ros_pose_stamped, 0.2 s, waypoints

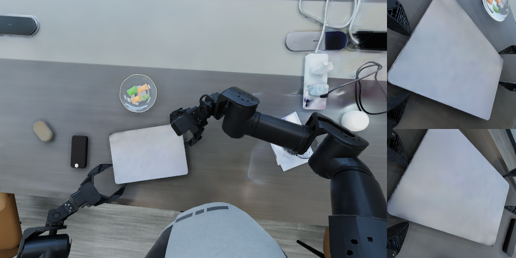R 294 25 7, -17 66 -73, 97 25 -1, 92. L 218 304 18, 19 -67 -72, -96 -28 1, 92. Camera 290 -98 787, 0 7 -100, -35 -94 -6
right_pose: {position: {x: 0.2939, y: 0.0248, z: 0.0069}, orientation: {x: -0.573, y: -0.734, z: -0.222, w: 0.290}}
right_gripper: {position: 0.0924}
left_pose: {position: {x: 0.2182, y: 0.3043, z: 0.0177}, orientation: {x: 0.743, y: -0.556, z: 0.295, w: 0.228}}
left_gripper: {position: 0.0924}

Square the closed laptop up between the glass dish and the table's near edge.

right_pose: {position: {x: 0.2744, y: 0.0748, z: 0.0287}, orientation: {x: -0.589, y: -0.702, z: -0.263, w: 0.301}}
left_pose: {position: {x: 0.2319, y: 0.3207, z: 0.0234}, orientation: {x: 0.701, y: -0.602, z: 0.288, w: 0.251}}
